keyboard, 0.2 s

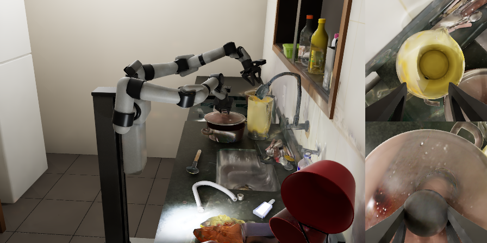R 234 632 1892, 18 85 50, 93 1 -36, 41. L 402 475 1924, 42 87 -28, -72 13 -68, 48. Base. Camera 785, 0 34 94, 100 0 0

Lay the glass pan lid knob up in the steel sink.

R> d1 r3 w1 x41
